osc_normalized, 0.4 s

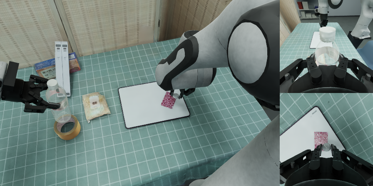R 416 -296 75, 1 1 -100, -62 -78 -1, 27. L 432 174 220, -9 -83 -54, -100 9 2, 62. Camera -8 4 803, 54 -16 -83, -28 -96 1

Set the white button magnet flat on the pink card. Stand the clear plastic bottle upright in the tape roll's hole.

[0.031, 0.052, -0.001, 0.000, 0.000, 0.000, 1.00, -0.055, 0.052, -0.012, -0.098, 0.011, 0.003, 0.48]
